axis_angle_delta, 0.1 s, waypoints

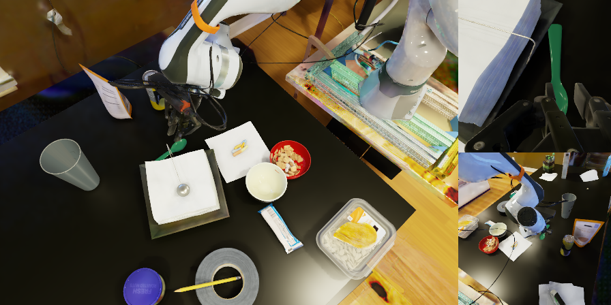R 553 -343 72, 55 5 -83, 2 -100 -5, 27. Camera 733 93 825, -31 -33 -89, -74 67 0

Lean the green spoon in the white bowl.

position: 0.1 0.1 -0.4; rotation: -0.15 0.90 0.41 1.3
